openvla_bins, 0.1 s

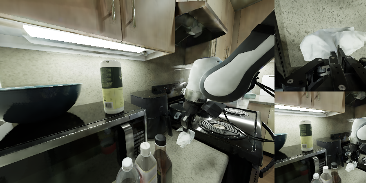R 253 194 451, -5 94 33, -79 16 -59, 10. Camera 420, -5 -99 -15

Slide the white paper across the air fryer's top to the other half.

128 139 127 125 128 126 0
